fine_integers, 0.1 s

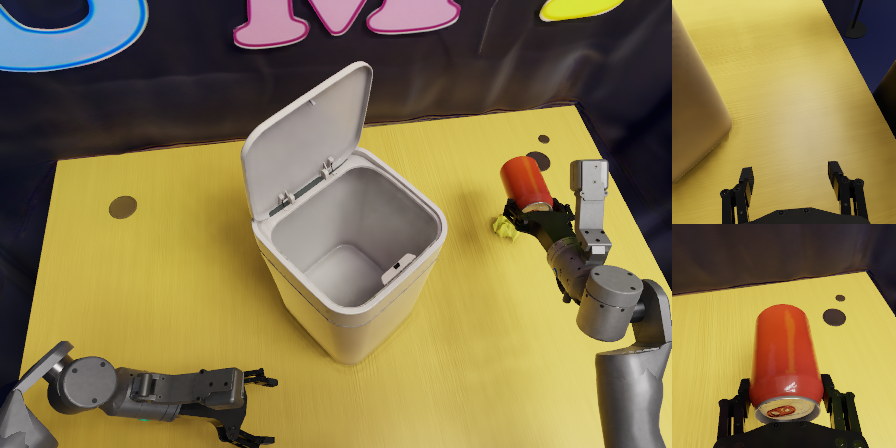R 527 -331 192, 87 -9 -48, -11 -99 -1, 64. L 270 131 130, -10 -78 -61, -99 13 0, 72. Camera 122 51 891, 51 -7 -86, -13 -99 0
52664,-33139,19241,26580,-1533,15725,6384,27044,13066,13003,15444,-17673,7634,7198

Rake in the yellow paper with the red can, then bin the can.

51706,-29911,23898,26805,619,16830,5730,27035,13074,12991,15442,-17680,7615,7240
